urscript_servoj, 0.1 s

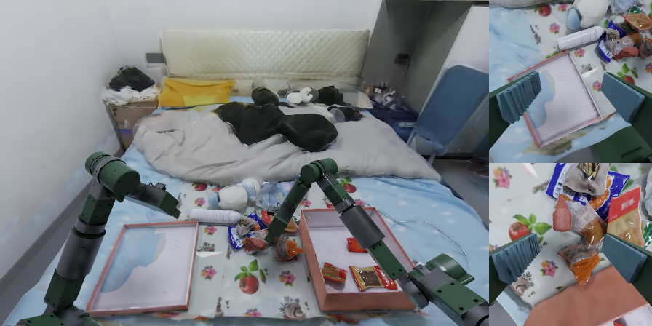R joints 147 -86 -124 -63 43 99 -28, 643 -112 124, 10 26 -96, 87 -49 -4, 79. L joints -120 -94 119 -116 -9 118 -12, 623 229 253, 39 -17 -90, -40 -91 0, 77. Torso joints 505. Base. Camera 136 -3 786, 80 -1 -59, -2 -100 0
servoj([2.5733, -1.4962, -2.1569, -1.1041, 0.7460, 1.7243, -0.4899]) # right
rq_move(21) # right
servoj([-2.0873, -1.6384, 2.0798, -2.0169, -0.1611, 2.0518, -0.2141]) # left
rq_move(27) # left
set_torso([0.505])
set_base([0.000, 0.000, 0.0000])

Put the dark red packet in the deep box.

servoj([2.5657, -1.5794, -2.2302, -0.9865, 0.6908, 1.6049, -0.4931]) # right
rq_move(24) # right
rq_move(29) # left
set_base([0.000, 0.000, 0.0015])
